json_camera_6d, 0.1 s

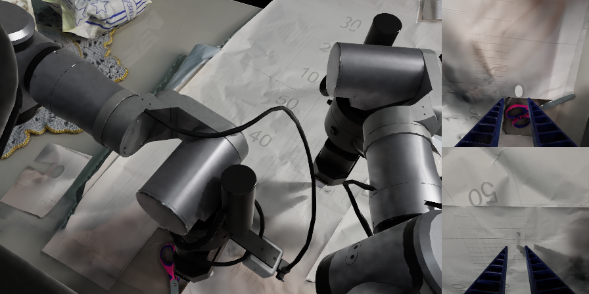R 184 55 782, 2 53 84, -56 71 -43, 28. L -22 181 704, 5 58 81, -46 74 -50, 38. Camera 711, 0 -57 -82
{"right": {"position": [0.184, 0.055, 0.782], "rotation": [0.828, 0.464, -0.314, -0.560, 0.706, -0.433], "gripper": 0.028}, "left": {"position": [-0.022, 0.181, 0.704], "rotation": [0.887, 0.346, -0.305, -0.458, 0.738, -0.496], "gripper": 0.038}}

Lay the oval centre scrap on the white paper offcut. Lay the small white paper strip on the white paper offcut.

{"right": {"position": [0.184, 0.066, 0.790], "rotation": [0.817, 0.472, -0.331, -0.576, 0.698, -0.426], "gripper": 0.020}, "left": {"position": [-0.024, 0.192, 0.715], "rotation": [0.892, 0.339, -0.299, -0.449, 0.736, -0.506], "gripper": 0.029}}
